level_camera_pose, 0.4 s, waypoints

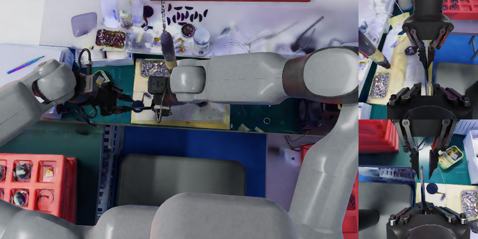R -78 1164 258, -35 94 -1, -2 0 100, 8. L -134 1141 258, 57 82 1, 2 0 -100, 22. Camera 1328, 0 98 19, 100 0 0
R481791314465594499498500600008 L466785315557582501502500400022

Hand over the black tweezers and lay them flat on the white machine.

R481791314465594500498500600002 L472792314557582501503500400022
